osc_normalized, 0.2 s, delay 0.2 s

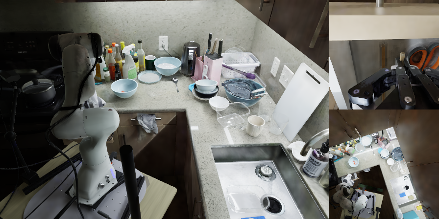R 331 334 -92, 11 17 -98, -50 86 9, 5. Camera -475 -581 919, 71 35 -61, 45 -89 0

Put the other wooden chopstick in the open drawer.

[0.000, 0.001, 0.004, 0.000, 0.002, -0.006, 0.52]
